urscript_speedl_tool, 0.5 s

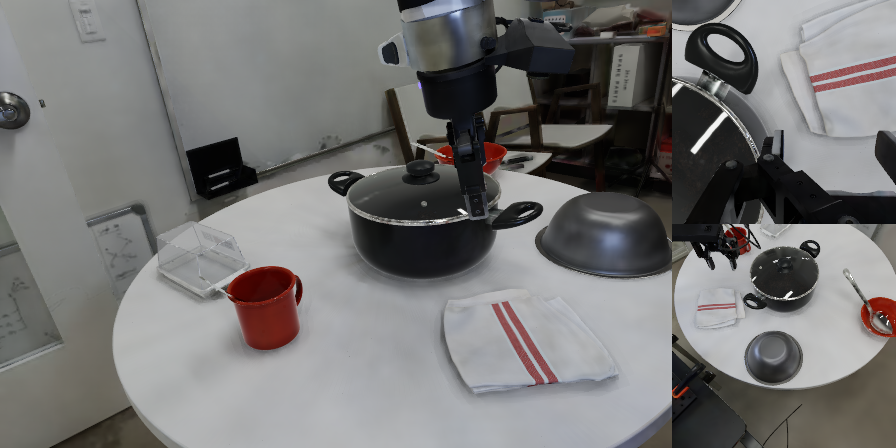R 141 223 507, 18 98 8, -22 12 -97, 66. Camera 398, -5 42 90, 99 12 0

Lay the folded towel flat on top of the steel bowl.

speedl(in_tool([0.054, 0.204, 0.110, 0.19, 0.08, -0.31]), a=5)
rq_move(56)
